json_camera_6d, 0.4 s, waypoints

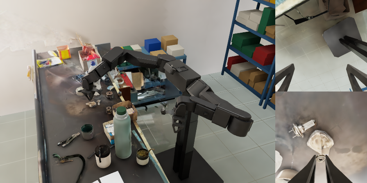R -339 52 1866, -1 82 58, -38 53 -76, 17. L 223 200 1532, -13 81 57, 10 -56 82, 99. Base. Camera 1156, 0 -83 -56
{"right": {"position": [-0.339, 0.052, 1.866], "rotation": [0.925, 0.224, -0.306, -0.380, 0.534, -0.755], "gripper": 0.017}, "left": {"position": [0.223, 0.200, 1.532], "rotation": [-0.986, -0.168, 0.007, 0.102, -0.562, 0.821], "gripper": 0.099}, "base": [0.000, 0.000, 0.000]}

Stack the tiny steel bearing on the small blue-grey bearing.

{"right": {"position": [-0.289, 0.043, 1.878], "rotation": [0.874, 0.236, -0.424, -0.484, 0.495, -0.722], "gripper": 0.002}, "left": {"position": [0.223, 0.200, 1.532], "rotation": [-0.986, -0.168, 0.007, 0.102, -0.563, 0.820], "gripper": 0.099}, "base": [0.000, 0.000, -0.001]}
